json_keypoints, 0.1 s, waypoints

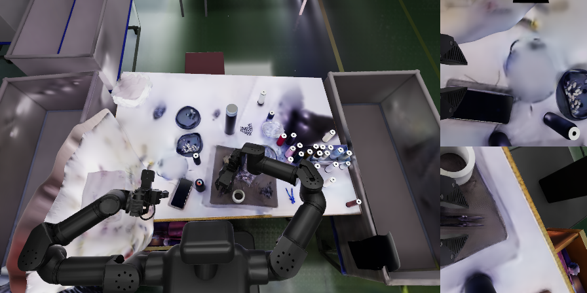R 338 -71 271, -37 20 -91, 48 88 0, 37. L 307 229 380, 30 -5 -95, -18 -98 0, 31. Camera 64 -36 1487, 39 -2 -92, -4 -100 1
{"right": {"points": [381.8, -95.1, 380.0, 324.0, -95.9, 271.0, 351.4, -45.9, 271.0]}, "left": {"points": [270.7, 235.5, 494.0, 302.3, 203.7, 379.8, 311.6, 254.2, 379.8]}}

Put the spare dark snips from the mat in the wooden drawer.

{"right": {"points": [382.5, -94.2, 366.0, 326.4, -92.1, 256.9, 350.4, -48.1, 257.0]}, "left": {"points": [269.8, 235.5, 494.4, 301.4, 203.9, 380.2, 310.6, 253.8, 380.2]}}
